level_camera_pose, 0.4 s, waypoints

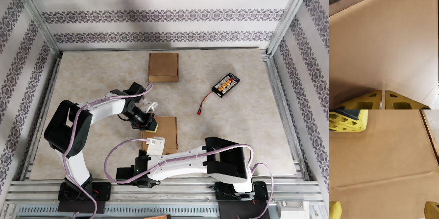R -44 873 305, 11 71 69, 99 0 -16, 69. L -60 902 422, 58 79 -20, 74 -62 -28, 0. Camera 966, -1 87 50, 100 2 0
R489718326511571569599500484069 L485726356558579480574438472000

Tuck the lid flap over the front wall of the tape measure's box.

R491726324499571570600499503070 L483729353556580479575440473000
